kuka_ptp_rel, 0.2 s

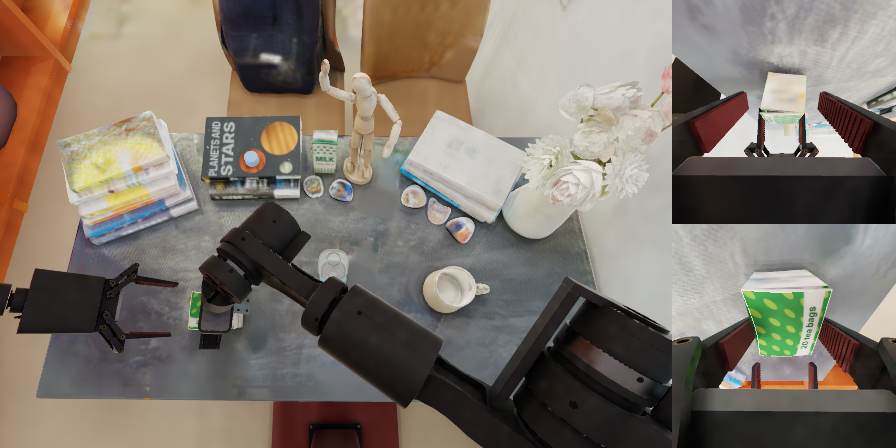R joints -17 113 61 -24 43 66 143, 370 237 66, 0 35 -94, -100 1 0, 70. L joints 71 92 -118 -93 -57 104 -105, 373 309 76, 0 -74 -67, 100 0 0, 85. Camera 303 1 764, 33 -1 -94, -1 -100 1

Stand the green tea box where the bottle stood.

R: PTP_REL {A1 0.01, A2 0.11, A3 0.10, A4 0.31, A5 -0.04, A6 -0.26, A7 -0.19}
R: GRIP(65.8)
L: GRIP(85.6)
